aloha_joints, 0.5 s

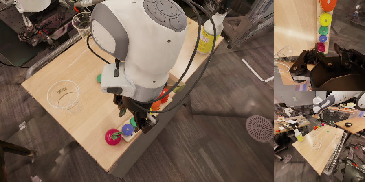R joints -1 58 -12 -55 -4 114 89, 776 -155 85, -2 -25 -97, 100 -7 0, 62. Camera 897 -267 601, -30 34 -89, 74 67 1
[-0.017, 1.007, -0.206, -0.951, -0.078, 1.992, 1.556, 0.71]

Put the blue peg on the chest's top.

[-0.026, 1.043, -0.200, -0.962, -0.078, 2.038, 1.559, 0.72]
